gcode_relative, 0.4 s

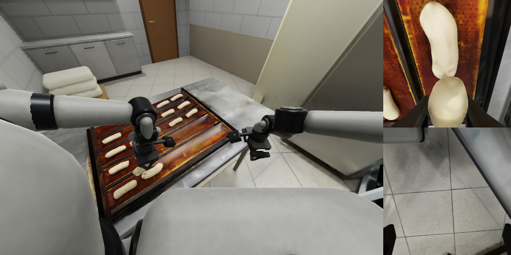R 361 -192 123, 3 -2 -100, 100 -1 3, 89. L 290 233 128, -12 17 -98, -85 -52 2, 29. Base. Camera 64 59 568, 69 0 -72, 0 -100 0

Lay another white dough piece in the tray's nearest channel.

T2 G91 G1 X22.7 Y-36.0 Z-1.5 A0.1 B0.3 C1.0 S27.2
